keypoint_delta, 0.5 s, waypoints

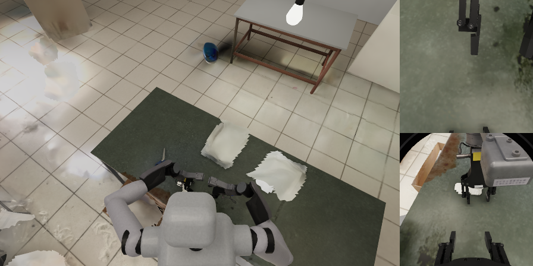R 53 1279 392, -68 71 19, 28 1 96, 48. L -53 1369 449, 41 91 -8, -19 0 -98, 47. Camera 1394, 0 85 53, 100 0 0

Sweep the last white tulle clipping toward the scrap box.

R500500500502500504499500496 L478509503500500495502500504
